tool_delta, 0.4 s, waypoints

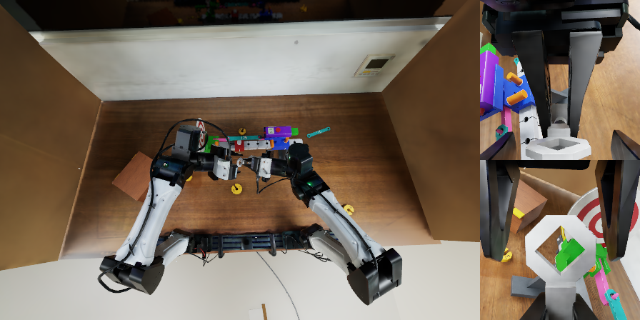R 15 626 226, -93 23 28, 14 -47 87, 14. L -13 597 211, 87 48 13, -13 48 -87, 54. Camera 909, -1 94 35, 100 1 0

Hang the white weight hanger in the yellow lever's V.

R500500500500500500486 L500499499501500500496
